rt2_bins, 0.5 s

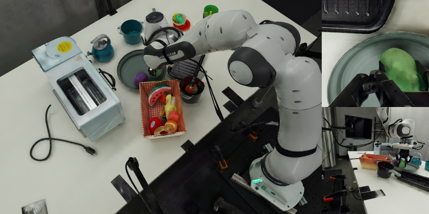R 675 33 52, 2 1 -100, -52 85 0, 48. Camera 113 469 1059, 35 -29 -89, -65 -76 -1

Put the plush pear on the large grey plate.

0 127 128 128 128 128 128 231
